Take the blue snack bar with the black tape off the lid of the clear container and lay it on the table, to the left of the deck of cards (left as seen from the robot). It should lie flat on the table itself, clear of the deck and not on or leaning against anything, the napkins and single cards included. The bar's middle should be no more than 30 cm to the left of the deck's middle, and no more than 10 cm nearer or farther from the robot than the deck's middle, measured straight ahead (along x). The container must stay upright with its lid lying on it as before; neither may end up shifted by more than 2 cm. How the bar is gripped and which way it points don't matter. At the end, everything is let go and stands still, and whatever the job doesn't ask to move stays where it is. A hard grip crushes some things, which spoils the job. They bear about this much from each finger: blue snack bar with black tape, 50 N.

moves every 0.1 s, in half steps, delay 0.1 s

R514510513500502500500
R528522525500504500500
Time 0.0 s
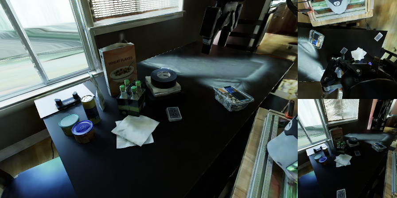C537 R547536353494600502428497431088e650459285

R547536541500508500500
R563548555500510500500
R569552560502508499500
R573552561502510499493
R572552559502510499493
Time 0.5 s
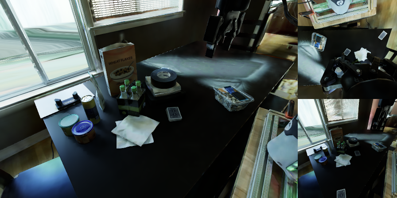C537 R554542360495600501423497436087e649458284

R574552558502510499495
R574554558502510499500
R574554558502512499500
R574556558502512499500
R572556559502512499494
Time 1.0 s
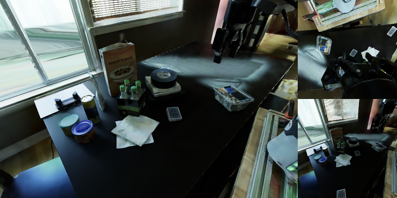C537 R567552372496600501417497445081e645458283

R572556559499514498494
R572556559499514498495
R573556561499514498500
R573558561499514498500
R572558559499514496500
